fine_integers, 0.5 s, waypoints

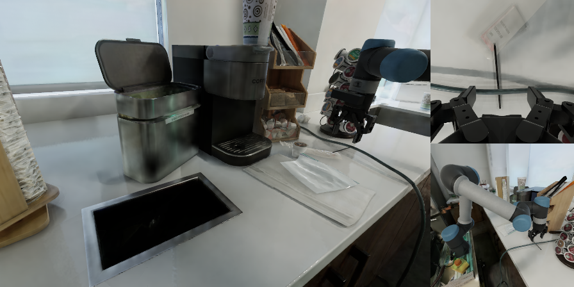R 563 -304 59, 5 -3 -100, 99 -16 5, 70. Camera 271 471 320, 74 -53 -41, -57 -82 4
56308,-30395,5854,23553,19981,291,6969

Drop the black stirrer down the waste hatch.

55397,-34149,5254,23266,21049,34,7019
